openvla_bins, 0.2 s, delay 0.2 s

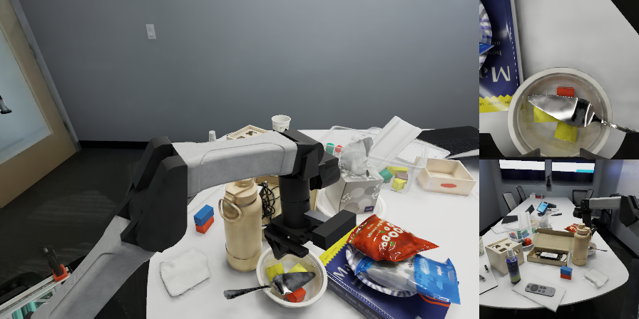R 100 200 556, 14 94 30, -79 29 -54, 48. Camera 569, -4 -85 -52

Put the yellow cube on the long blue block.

126 141 136 124 123 135 160
